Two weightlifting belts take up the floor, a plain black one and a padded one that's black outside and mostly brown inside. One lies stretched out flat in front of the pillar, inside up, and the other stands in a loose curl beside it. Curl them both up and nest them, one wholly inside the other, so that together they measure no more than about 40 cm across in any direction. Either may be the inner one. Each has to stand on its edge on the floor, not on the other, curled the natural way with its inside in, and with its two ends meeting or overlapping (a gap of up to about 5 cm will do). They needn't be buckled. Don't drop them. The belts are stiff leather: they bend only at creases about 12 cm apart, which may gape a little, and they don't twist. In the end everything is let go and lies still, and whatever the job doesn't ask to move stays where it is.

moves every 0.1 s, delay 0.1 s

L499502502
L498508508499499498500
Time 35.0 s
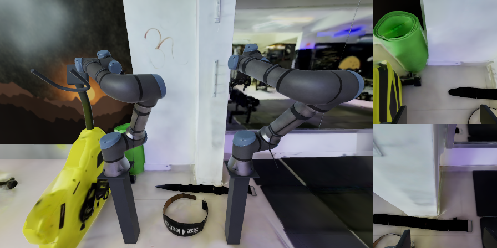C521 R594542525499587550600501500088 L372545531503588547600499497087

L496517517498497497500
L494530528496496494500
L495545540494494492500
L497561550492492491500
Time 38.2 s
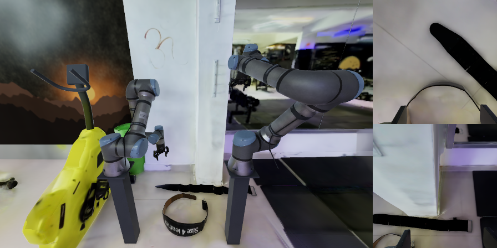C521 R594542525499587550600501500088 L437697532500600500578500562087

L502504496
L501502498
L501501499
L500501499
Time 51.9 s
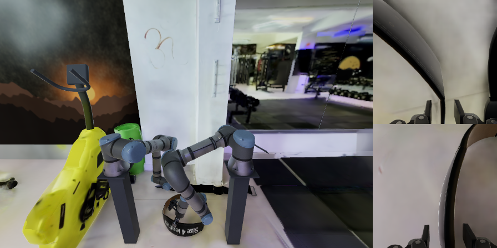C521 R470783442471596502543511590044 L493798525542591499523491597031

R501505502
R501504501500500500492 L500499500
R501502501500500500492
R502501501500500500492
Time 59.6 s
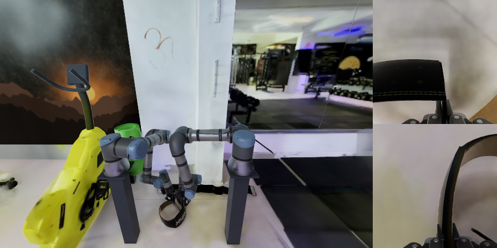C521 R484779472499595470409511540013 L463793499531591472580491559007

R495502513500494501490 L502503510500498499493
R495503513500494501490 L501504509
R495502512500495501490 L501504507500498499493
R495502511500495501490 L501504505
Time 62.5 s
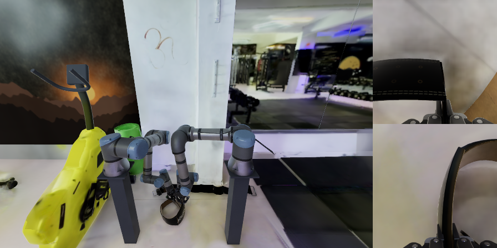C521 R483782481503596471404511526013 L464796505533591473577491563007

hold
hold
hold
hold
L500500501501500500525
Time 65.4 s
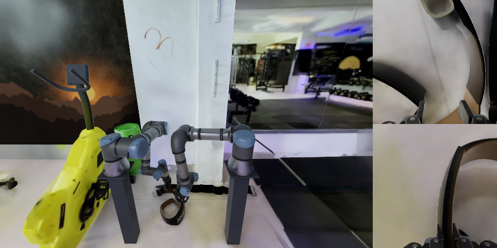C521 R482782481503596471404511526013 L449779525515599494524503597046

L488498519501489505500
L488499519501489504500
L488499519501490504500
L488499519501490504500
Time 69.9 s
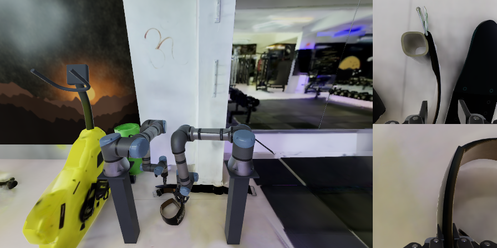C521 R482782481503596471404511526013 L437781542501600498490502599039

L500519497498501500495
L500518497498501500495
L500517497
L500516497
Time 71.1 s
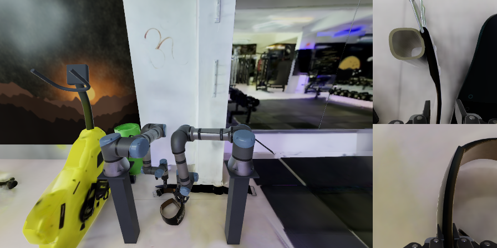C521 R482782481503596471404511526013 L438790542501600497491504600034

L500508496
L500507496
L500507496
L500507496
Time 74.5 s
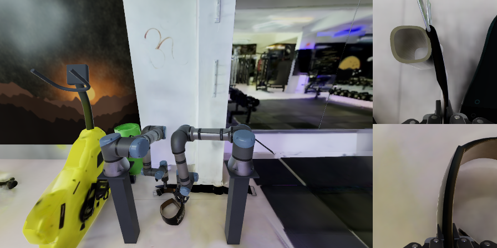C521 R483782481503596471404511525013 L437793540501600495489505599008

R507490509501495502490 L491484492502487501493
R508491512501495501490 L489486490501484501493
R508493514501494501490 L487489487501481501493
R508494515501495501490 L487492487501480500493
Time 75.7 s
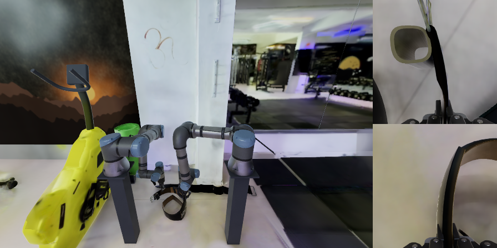C521 R488779492505596472401509514013 L430789531502600497444503583008

R503500517 L493500483500479500493
R502500518500497499490 L493500482500477500493
R502500519 L494500480500475500493
R501500517 L495500483500479500493
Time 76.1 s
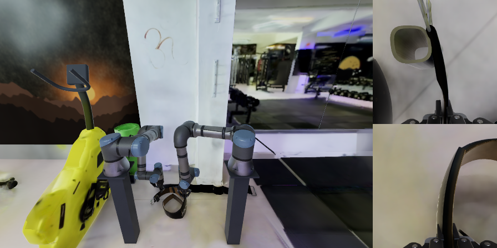C521 R488779496506596472401509512013 L428789527502600498429503571008

R501500519500497500490 L495500481500476500493
R500500520500497500490 L496500480500474500493
R500500517 L497500483500479500493
R499500518500497500490 L497500482500478500493
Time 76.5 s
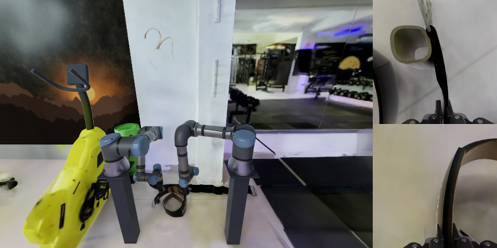C521 R488779500506596472401509509013 L427789522503600498417503555008

R498500518500497500490 L498500482500477500493
R498500516500497500490 L498500484500479500493
R498500517500496500490 L498501484500479500493
R498500516500496500490 L499501484500480500493
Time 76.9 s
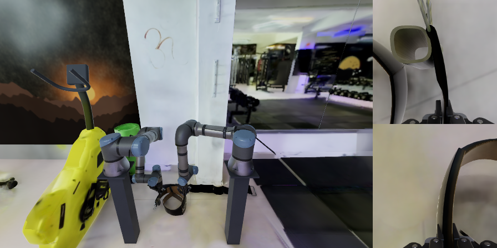C521 R487779504507596472401509507013 L427789519503600499408503540008

R497500516500496500490 L499501484500480500493
R498500514500496500490 L499501486500483500493
R497501513500496499490 L499502487500485500493
R498502511500496499490 L500503488500486500493
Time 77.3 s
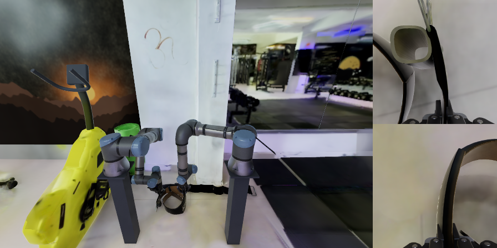C521 R487779507508596473400509503013 L427789515503600500403503525008

R498503511500496499490 L500504488500487500493
R498504510500496500490 L500504489500488500493
R498504509500497500490 L500504489500489500493
R499505508500497500490 L500504489500490500493
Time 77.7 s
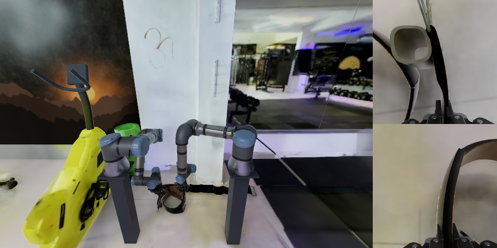C521 R485780510509596473400509499013 L427790513503600500401503514008

R500504506 L500503491500492500493
R500504506 L500503492500493500493
R501504505500498500490 L500503493499494500493
R501504505 L500503493499494500493
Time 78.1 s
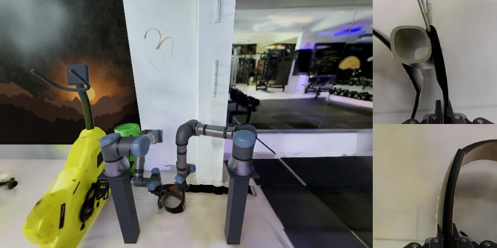C521 R485780511509596473400509498013 L427791512503600500400503508008

R501504505500497500490 L501503494499494500493
R501504504 L501503494500495500493
R501503504 L501503494500495500493
R501503504500498499490 L501502495500495500493
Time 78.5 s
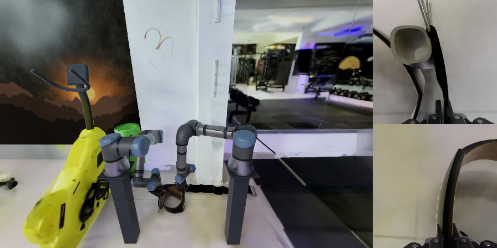C521 R485781512510596473400509496013 L427791510503600500400503503008

R501503504 L500502495500495500493
R501503504500498499490 L500502495500495500493
R501503504 L500502496500495500493
R501503504500498500490 L500502496500496500493
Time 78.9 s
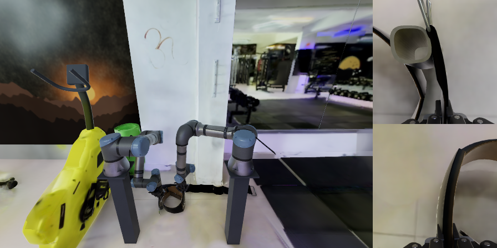C521 R484781513510596474401509494013 L427792509503600500400503499008

R501503504 L500502496500496500493
R501503504500498500490 L501502496500496500493
R501503504 L501502495500496500493
R502503503 L501502496500496500493
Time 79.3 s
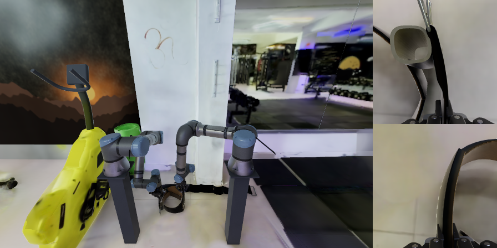C521 R484782514511596474401509493013 L427792509503600500400503496008

R502503502 L500502497
R502502502 L500501498
R502502501 L500501498
R503501501
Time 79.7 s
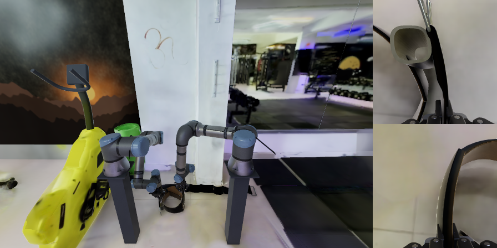C521 R484782514511596474401509492013 L427792508503600500400503494008

R503501501
R503501500
R503501500
R503501500
R503502500500499499520 L497501499500500500515
R503503500500499499520 L495502499500500500515
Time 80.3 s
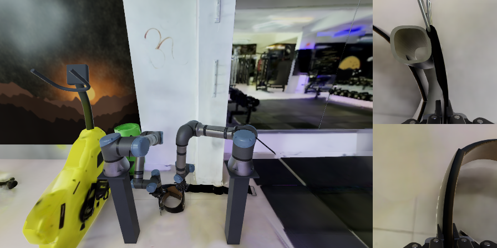C521 R484782514511596474401509492013 L427792508503600500400503494008

R503503500500499499520 L494502499500500500515
R502502500500500499520 L494501499500500500515
R499482506500501500512 L495481501500502500513
R497461512501502500500 L495460503499503500505
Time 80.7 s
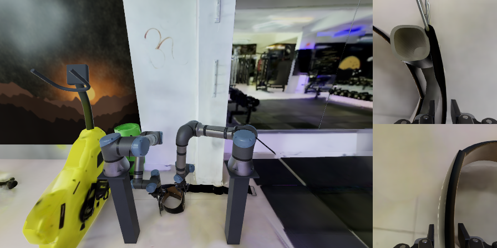C521 R484782514511596474401509491033 L426792508503600500400503494023

R497460513501507499500 L495458508498507501524
R498464513502511499500 L495462514497511501524
R500475511503515499500 L495472517496514501520
R501484509503515499500 L496481516496514501519
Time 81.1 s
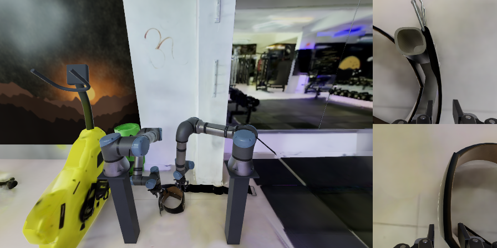C521 R484774517511596474401510497033 L425783510502600498400502500039

R502489508503517499505 L496487518496516501517
R502491508503518499505 L495490520496517502509
R502491508503519498505 L495492521495519502509
R502493507503516499505 L496494519496516501509
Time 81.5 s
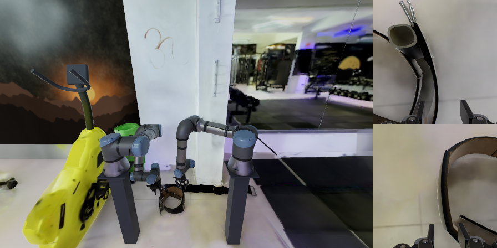C521 R484771519508597475401511512037 L424780514501600494401502514053

R502493506503517499500 L496495520496516501512
R502494506503518499500 L496496521496517501509
R503495507503519499500 L495496522495518501509
R502496506503516499500 L496496519496515501509
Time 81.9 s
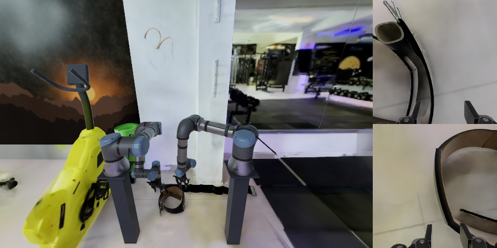C521 R485770520506597477404512526038 L422779519499600490404501528062

R502496506503517499500 L496496520496516501512
R502496506503517498500 L496496520496516502509
R503496507503519498500 L496496522495518502509
R502497506503516499500 L497496519496515501509
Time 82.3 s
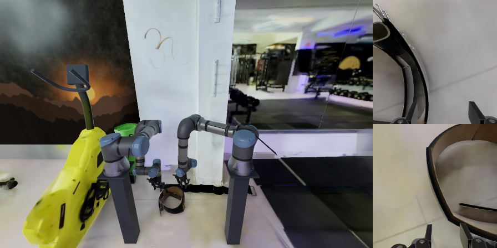C521 R485769521504598478409512539038 L421779523496599487408502540072

R503497506503517499500 L497496520496516501508
R503497506503517499500 L496496520496516501505
R503497507504519499500 L496496522495518501505
R502497506503516499500 L497496519496515501506
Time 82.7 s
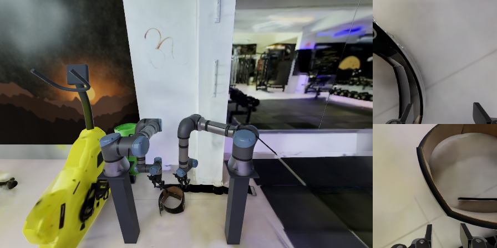C521 R486769522502598480416512552038 L420778528493598484415502552078

R502497506503517499506 L497498520496516501507
R503497506503517498506 L497500521496516502505
R503497507503519498506 L497501522495518502505
R503497506503516499506 L498501519496515501505
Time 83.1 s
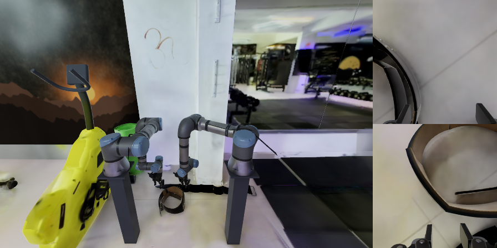C521 R487768523501598482424512564042 L419778532489598481422504563083

R503497506503516499500 L498502520496516501505
R503497506503517499500 L498503521496516501500
R503497506503518499500 L498503523495518501500
R502497506503516499500 L498503520496515501500
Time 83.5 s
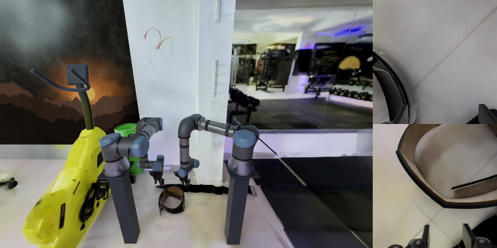C521 R487768524499599485434511574044 L419779537486597479432506573087

R502497506503516499500 L499504519496516501500
R502497506503517498500 L499506519496516502500
R503496506503518498500 L499507520495517502500
R503497506503516499500 L499508517496515502500
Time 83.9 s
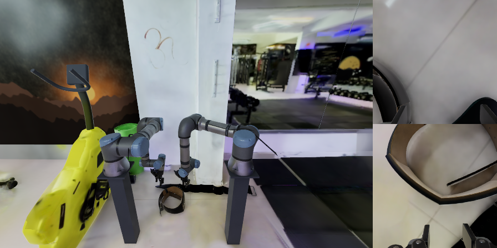C521 R488768526499599487445510583044 L418779542482596478442507581087

R503497506503516499500 L499509517495515501500
R502497506503516499500 L500511517496515501500
R503497506503517499500 L500512518495516501500
R503497506503517499500 L500513518495516501500
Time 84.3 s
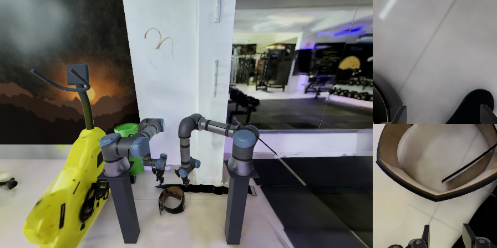C521 R489767527498599490457509590044 L418781547478595477453510588087

R503497506503517499506 L500514518495516501500
R503497506503517499506 L500514518495516501500
R503497506503517498505 L500514518495516501500
R502497506503517498506 L500514518496516501500
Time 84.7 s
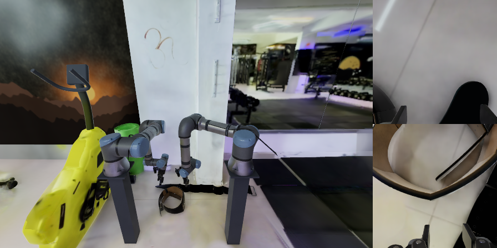C521 R490767528498600493472507596049 L418785552473594477466514593087

R502497505503513499500 L501511513497513501500
R501497504502512499500 L501511512497512501500
R501497504502511499500 L501510512497511501500
R501497504502511499500 L500510512497511501500
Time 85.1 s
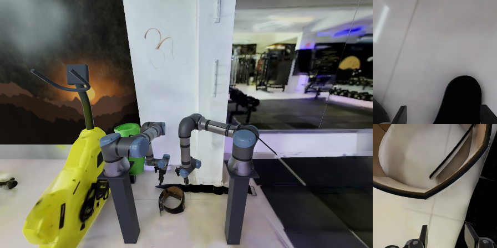C521 R490766529499600495482505598049 L418787556470593477476516596087

R501497504502511499500 L500510511497511501500
R501498504502510499500 L500509511497510501500
R501498503502509500500 L500509510497509501500
R500498503502508500500 L500507508497508501500
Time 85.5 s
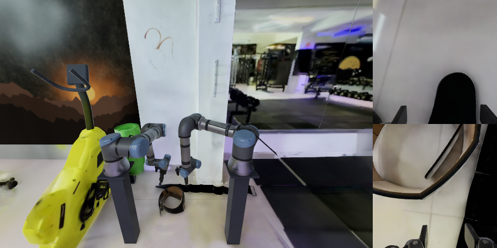C521 R491766530499600496490504599049 L418789559468592478483518597087

R500498503502507500500 L500507507498507501500
R500498502502507500500 L501506506498506501500
R501498502501506500500 L501506505498506501500
R501498502501506500500 L501506505498506500500
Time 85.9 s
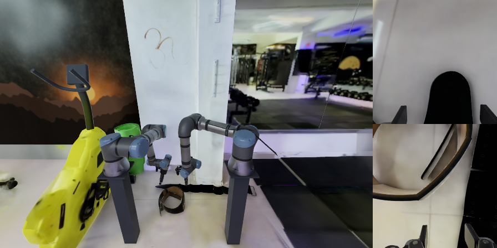C521 R491766530499600498496502600049 L418790561466591478489519597087

R501498502501506500500 L500506504498505500500
R500498502501505499500 L500505504499505500500
R500498502501505499500 L500505504499504500500
R500498502501504499500 L500504503499504500500
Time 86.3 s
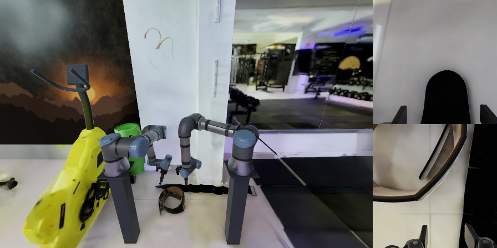C521 R491766530499600498500502600049 L418791562465591478493520598087

R500499502501504500500 L500504503499504500500
R500499502501503500500 L500504502499503500500
R500499501501503500500 L500504502499503501500
R500499501501503500500 L500504502499503501500
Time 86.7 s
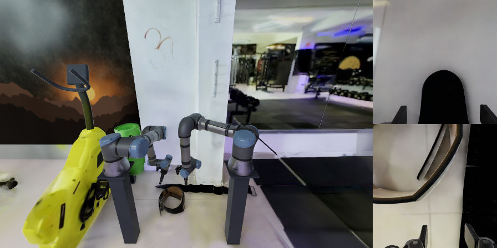C521 R491765531500600499503501600049 L418792563464591479496521598087

R500499501500503500500 L501504502499503501500
L501504502499503500500
R500499501500503500500 L501504501499503500500
L500504501499503500500
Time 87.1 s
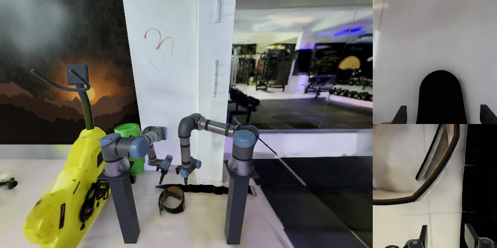C521 R491765531500600499506501600049 L418793564463591479498522598087

R500499501501503500500 L500503501499503500500
R501499501 L500503502499503500500
L500503501
L500502500
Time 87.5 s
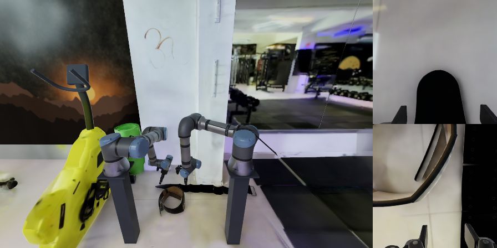C521 R491765531500600500508500600049 L418793565463590479500522597087

L500502499
L500502499
L500502499
L501501499
